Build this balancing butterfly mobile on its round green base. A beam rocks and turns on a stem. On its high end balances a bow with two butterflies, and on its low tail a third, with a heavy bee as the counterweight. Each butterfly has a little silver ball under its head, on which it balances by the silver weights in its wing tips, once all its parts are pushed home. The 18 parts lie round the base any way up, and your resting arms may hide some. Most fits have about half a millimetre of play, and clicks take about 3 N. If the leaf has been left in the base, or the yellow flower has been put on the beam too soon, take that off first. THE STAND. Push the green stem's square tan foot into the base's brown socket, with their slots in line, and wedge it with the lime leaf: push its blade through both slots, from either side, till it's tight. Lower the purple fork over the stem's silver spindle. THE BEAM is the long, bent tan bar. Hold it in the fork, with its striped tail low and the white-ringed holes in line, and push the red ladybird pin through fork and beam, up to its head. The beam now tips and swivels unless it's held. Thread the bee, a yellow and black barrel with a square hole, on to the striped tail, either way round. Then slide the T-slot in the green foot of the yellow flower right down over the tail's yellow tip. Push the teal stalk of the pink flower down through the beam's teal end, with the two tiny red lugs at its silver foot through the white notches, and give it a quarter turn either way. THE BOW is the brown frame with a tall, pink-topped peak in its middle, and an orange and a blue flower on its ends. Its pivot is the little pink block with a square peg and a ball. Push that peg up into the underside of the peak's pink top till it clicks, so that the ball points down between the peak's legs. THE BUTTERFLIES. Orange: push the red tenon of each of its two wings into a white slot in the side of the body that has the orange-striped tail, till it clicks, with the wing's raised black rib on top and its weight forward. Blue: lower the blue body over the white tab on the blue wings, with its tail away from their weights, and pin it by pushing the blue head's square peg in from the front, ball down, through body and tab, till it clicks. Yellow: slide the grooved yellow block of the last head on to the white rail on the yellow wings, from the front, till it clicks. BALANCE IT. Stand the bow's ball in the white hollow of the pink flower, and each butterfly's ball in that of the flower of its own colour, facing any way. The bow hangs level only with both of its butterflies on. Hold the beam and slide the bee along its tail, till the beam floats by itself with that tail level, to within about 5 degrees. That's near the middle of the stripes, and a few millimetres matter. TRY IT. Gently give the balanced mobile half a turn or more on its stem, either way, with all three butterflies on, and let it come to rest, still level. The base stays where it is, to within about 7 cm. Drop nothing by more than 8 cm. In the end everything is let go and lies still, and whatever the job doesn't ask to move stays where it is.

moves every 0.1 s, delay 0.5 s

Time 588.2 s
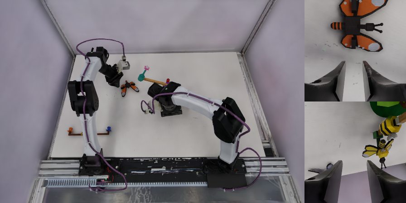C561 R530711358519595526501474596042 L444726407550586510536490407027

R536469472507531499500
R535470472507531499500
R535473472508531500500
R534474472509531500500
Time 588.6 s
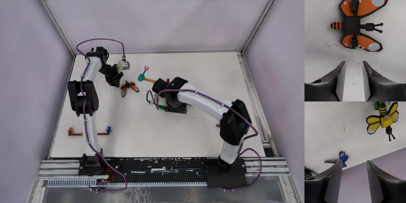C561 R537704356524593527523468592042 L444726407550586510536490407027

R534476473509531500500
R533478473510531499500
R533482473510530499500
R532484473510530499500
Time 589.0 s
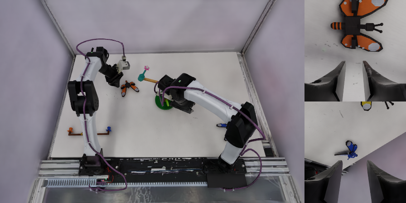C561 R544697353530591528547460579042 L444726407550586510536490407027

R532487473511530499500
R534490473510530499500
R534495472510529498500
R533497473510529498500
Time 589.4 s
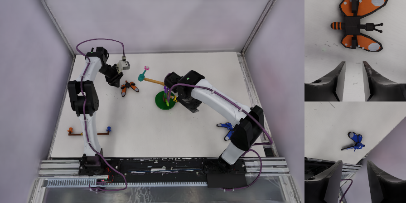C561 R552691351536588530569453555042 L444726407550586510536490407027

R532500473510529498500
R531501474511528498500
R531504475512528498500
R530505475512528498500
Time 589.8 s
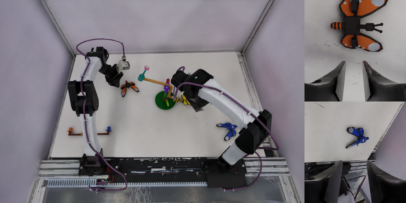C561 R557688349540586532581450532042 L444726407550586510536490407027

R529507476513528498500
R528509477514528498500
R528512478514527498500
R527514479515526499500
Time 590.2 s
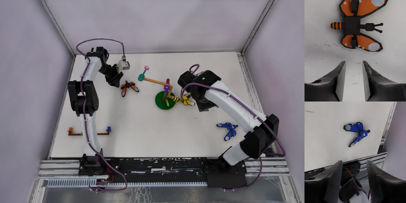C561 R564689347546583532586450505042 L444726407550586510536490407027

R526516481516526499500
R524518483517526499500
R523520484518526499500
R523522485519525499500
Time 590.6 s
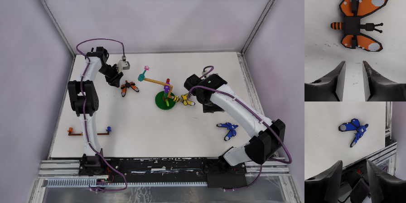C561 R571691343554578530584452474042 L444726407550586510536490407027

R523524485519525499500
R522525485520524499500
R522527486520524499500
R521530486520524498500
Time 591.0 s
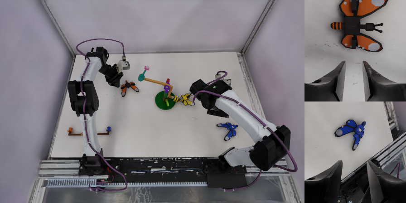C561 R577697341560574529575460448042 L444726407550586510536490407027

R521532487521524498500
R521534488522523498500
R519534489521521498500
R517530490518518499500
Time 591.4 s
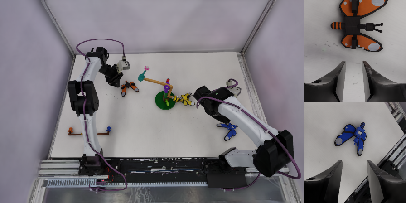C561 R582703339565571529564470429042 L444726407550586510536490407027

R514525491516515499500
R512521491512512498500
R513518491508509497500
R513514491505506497500
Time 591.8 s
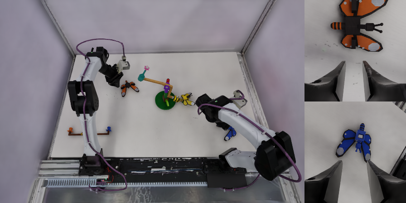C561 R586713338570565528547486413042 L444726407550586510536490407027

R514513490502504496500
R514513488499503496500
R513512488498502496500
R513512487497501496500
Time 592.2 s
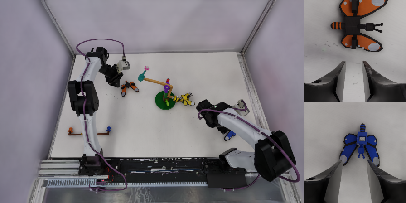C561 R588720338572563529537500407042 L444726407550586510536490407027

R512511486496500495500
R511510484495500495500
R509510483495500496500
R508510482494500497500
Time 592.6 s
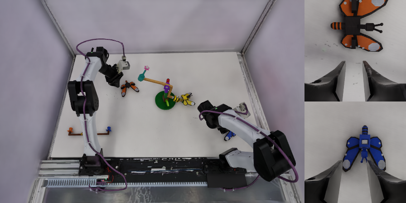C561 R590722340573562529532506405042 L444726407550586510536490407027

R507510481494500497500
R507510481494500498500
R506510481494501498500
R506509482494501498500
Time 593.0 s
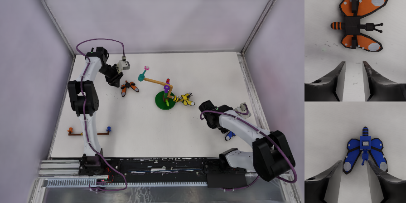C561 R591723341574560530532507406042 L444726407550586510536490407027

R505510482493501499500
R505510482493500499500
R501502491497500499500
R498494500500499500500
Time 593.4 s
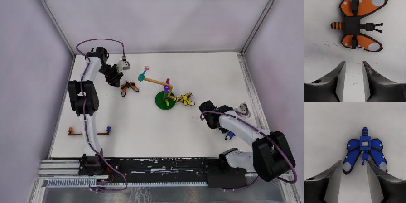C561 R592723340575559530533507406042 L444726407550586510536490407027

R497489500
R497485499
R502489494498500499500
R507496488495500498500
R508500484494500498500
R509503482493500497500
R508506480492500497500
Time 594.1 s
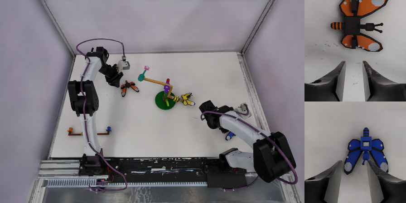C561 R591721342574559532533510406042 L444726407550586510536490407027

R509508478491500497500
R509507480491500497500
R507508482492499497500
R505509484493499498500
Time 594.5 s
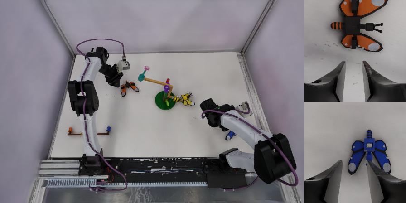C561 R592720342574559532532510406042 L444726407550586510536490407027

R504512485494499498500
R503510487495499498500
R502508489495499499500
R502505489495499499500
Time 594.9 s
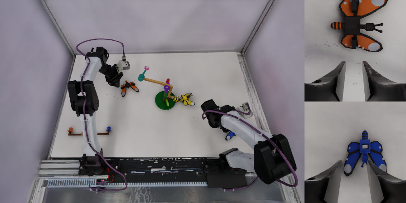C561 R593721340575559529532507405042 L444726407550586510536490407027

R502505489495499498500
R503505488495500498500
R503505488495500498500
R503504489495500499500
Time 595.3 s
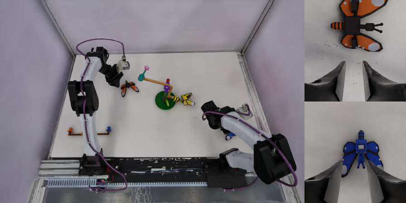C561 R594723340575559529532506405042 L444726407550586510536490407027

R502503492497500499500
R501501494
R500501496
R500500498
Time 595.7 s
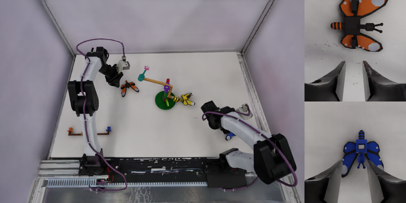C561 R594723339576559528532504405042 L444726407550586510536490407027

hold
hold
hold
hold
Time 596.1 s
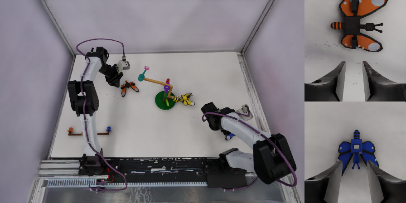C561 R595724337576559527532501405042 L444726407550586510536490407027

R506506503 L505507502
R511511504 L508513503500501500500
R514514506500499500500 L511517504
R513511510 L512520503500502500500
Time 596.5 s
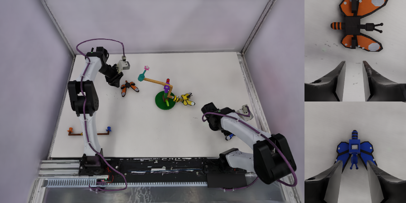C561 R595724337576559526532501405042 L444726407550586510536490407027

R507505513502497501500 L510518502
R505503514503497501500 L508520501
R505503513503498501500 L506520501
R506504511503499501500 L506520501
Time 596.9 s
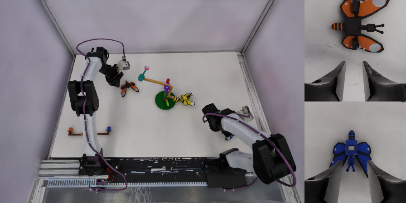C561 R598728335577559523531498405042 L445727407550586511535491407027

R507504511503499501500 L507521500
R507504511503498501500 L508521500
R506504511503498502500 L507520500
R503502510503498502500 L506517500
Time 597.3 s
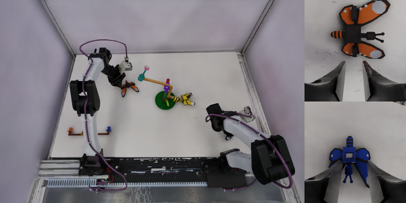C561 R600729337577559524532498405042 L447729408550586511534492406027

R500500511503498502500 L504515500
R499498510504498502500 L502513499497499501500
R499499508503499502500 L502513499497499501500
R499499507503499502500 L502513498497499501500
